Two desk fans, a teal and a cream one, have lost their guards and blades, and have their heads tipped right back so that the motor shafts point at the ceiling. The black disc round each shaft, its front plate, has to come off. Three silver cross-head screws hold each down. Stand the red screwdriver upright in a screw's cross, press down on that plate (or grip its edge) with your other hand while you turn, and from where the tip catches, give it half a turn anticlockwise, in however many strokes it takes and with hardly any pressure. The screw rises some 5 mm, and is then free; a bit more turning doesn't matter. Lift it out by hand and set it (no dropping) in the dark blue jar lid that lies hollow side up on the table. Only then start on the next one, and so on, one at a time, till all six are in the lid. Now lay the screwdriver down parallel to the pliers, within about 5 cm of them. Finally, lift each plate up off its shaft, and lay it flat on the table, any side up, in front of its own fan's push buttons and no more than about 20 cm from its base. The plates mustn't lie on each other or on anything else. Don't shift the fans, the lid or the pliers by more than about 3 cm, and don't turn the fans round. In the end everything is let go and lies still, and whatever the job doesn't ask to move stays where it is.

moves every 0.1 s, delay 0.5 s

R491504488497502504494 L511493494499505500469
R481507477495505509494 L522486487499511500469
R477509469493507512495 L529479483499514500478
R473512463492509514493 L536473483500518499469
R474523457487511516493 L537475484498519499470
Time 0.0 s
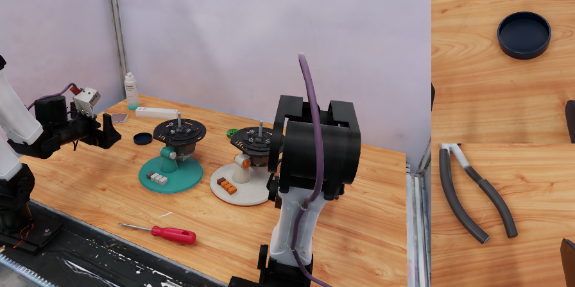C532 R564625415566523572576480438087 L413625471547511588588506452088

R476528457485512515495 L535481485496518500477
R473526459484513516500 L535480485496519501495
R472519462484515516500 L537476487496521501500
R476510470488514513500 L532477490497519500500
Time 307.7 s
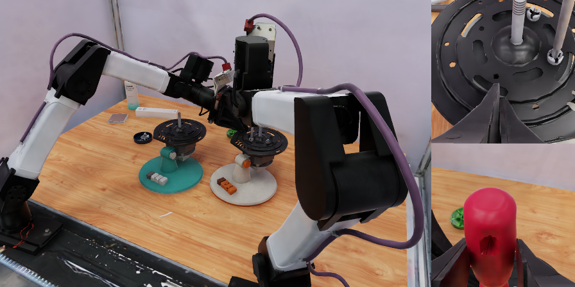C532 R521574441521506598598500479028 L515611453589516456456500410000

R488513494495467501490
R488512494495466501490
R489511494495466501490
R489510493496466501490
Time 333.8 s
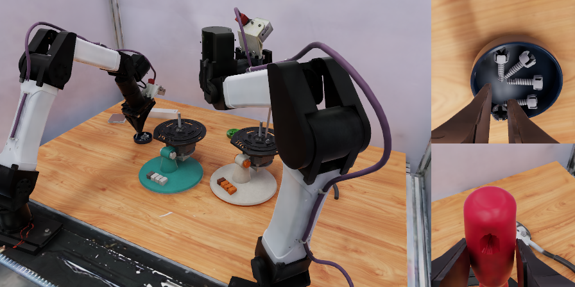C532 R531572437583503556556499417028 L431639500524591532580500440016

L503454505503498500500
L502456503
L511460494502504496500
L520464486502511491500
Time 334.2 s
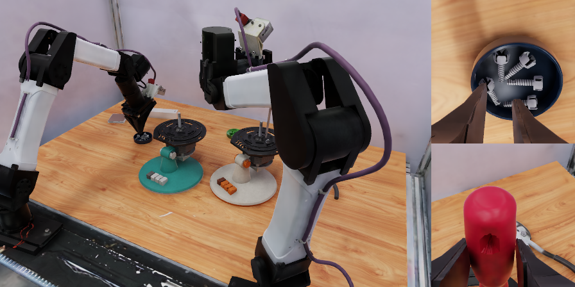C532 R531572437583503556556500417028 L431639500524592532580500441017

L530464482503516487495
L536462481504520483494
L540464477504523482493
L543467476503525481500
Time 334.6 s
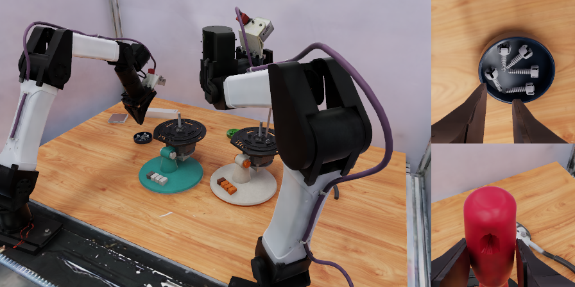C532 R531572437583503556556500417028 L432629502525591534580500441017

L543469477503525481500
L544469477504525480500
L545469475504525480500
L547466473505526479500
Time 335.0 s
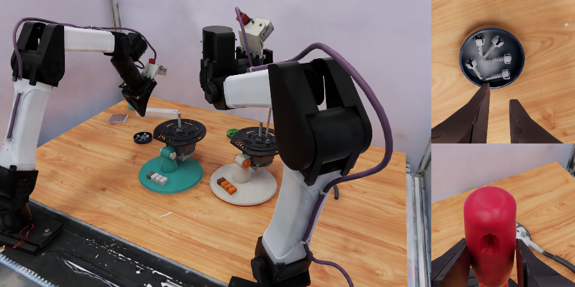C532 R531572437583503556556500417028 L437620498540586531572492431011

L549467471506526479491
L549469470506525479491
L539475477505519483500
L539476476505519483500
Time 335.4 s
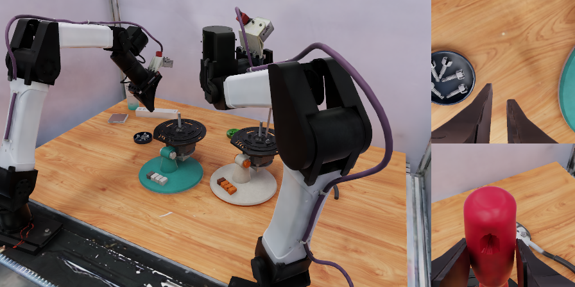C532 R531572437583503556556500417028 L447614492558579521554482418010

L540476475505519483500
L536479476505517484500
L540478472505518484500
L541477470505518483500
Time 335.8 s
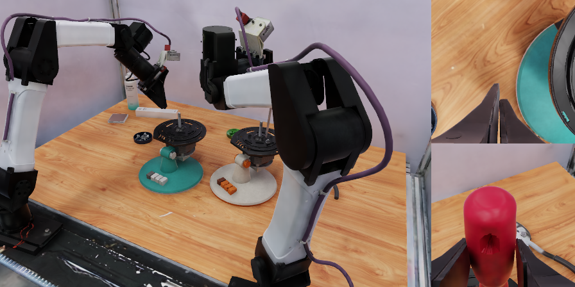C532 R531572437583503556556500417028 L458608484573568509533476409000

L539477472505517484500
L540478469505517483500
L541478467505517483500
L540479468505517483500
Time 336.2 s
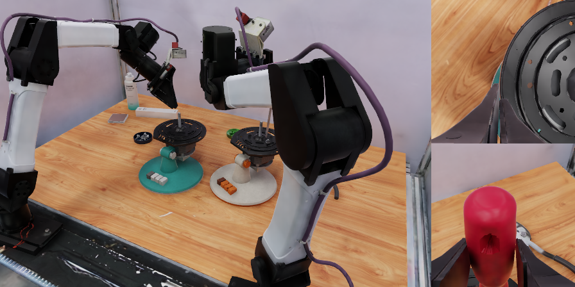C532 R531572437583503556556500417028 L466605478580560499518474405000

L542478467505517482500
L543478466504518482500
L541480466504517483500
L542480465503517482500
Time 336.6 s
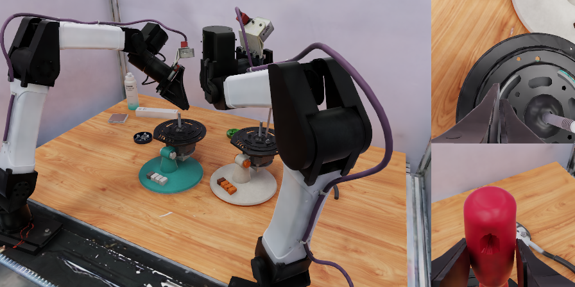C532 R531572437583503556556500417028 L475603470585551489502474403000

L542484465503518483500
L539488468502516484500
L541495469501517484500
L544503470500518484500
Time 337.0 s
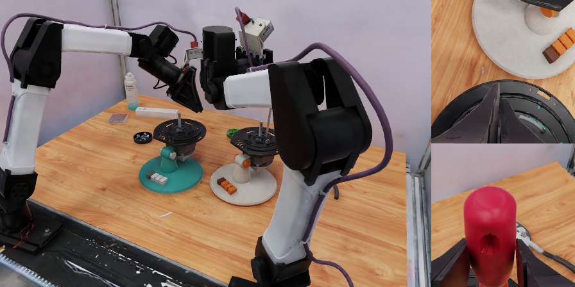C532 R531572437583503556556500417028 L486600461588541477485478404000

L539509475499516487500
L540515477499517487500
L541513479500518485500
L536507483501516485500
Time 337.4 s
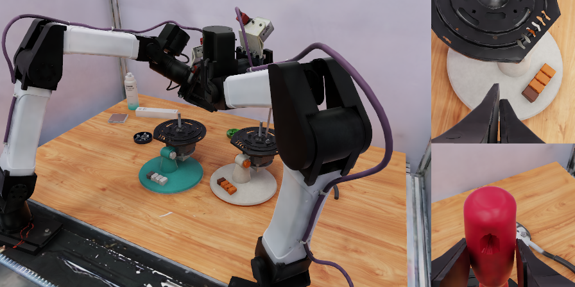C532 R531572437583503556556500417028 L496595452589529466469486406000

L534509483501516486500
L528510484501514487500
L526508486502513487500
L519512488501510490500
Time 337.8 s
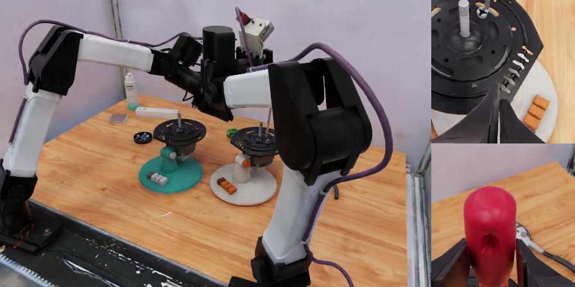C532 R531572437583503556556500417028 L507600446586521453455488412000

L513512491500508493500
L509511493500505495500
L506509494500504497500
L505511494500504498500
